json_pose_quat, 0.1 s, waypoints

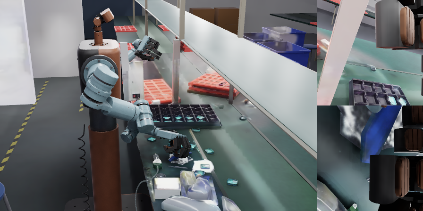R 358 -230 17, -9 -26 -96, -41 89 -21, 14, tips -67 -79 101, -74 -110 110, -46 -107 101, -14 -81 62, 5 -92 53. L 344 493 348, 78 0 -63, 34 -84 42, 59, tips -74 72 109, -83 142 115, -60 152 113, -12 83 61, 8 92 53. Camera 40 -1768 853, 13 93 -34, 99 -14 0
{"right": {"position": [0.358, -0.230, 0.017], "rotation": [0.073, 0.201, -0.969, 0.121], "gripper": 0.014, "thumb": [-0.067, -0.079, 0.101], "index": [-0.074, -0.110, 0.110], "middle": [-0.046, -0.107, 0.101], "ring": [-0.014, -0.081, 0.062], "little": [0.005, -0.092, 0.053]}, "left": {"position": [0.344, 0.493, 0.348], "rotation": [0.122, 0.865, 0.256, 0.415], "gripper": 0.059, "thumb": [-0.074, 0.072, 0.109], "index": [-0.083, 0.142, 0.115], "middle": [-0.060, 0.152, 0.113], "ring": [-0.012, 0.083, 0.061], "little": [0.008, 0.092, 0.053]}}

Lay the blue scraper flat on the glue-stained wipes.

{"right": {"position": [0.357, -0.229, 0.014], "rotation": [0.078, 0.197, -0.969, 0.124], "gripper": 0.027, "thumb": [-0.071, -0.078, 0.104], "index": [-0.074, -0.111, 0.111], "middle": [-0.052, -0.122, 0.109]}, "left": {"rotation": [0.121, 0.865, 0.255, 0.415], "gripper": 0.060, "thumb": [-0.074, 0.073, 0.109], "index": [-0.083, 0.141, 0.115]}}
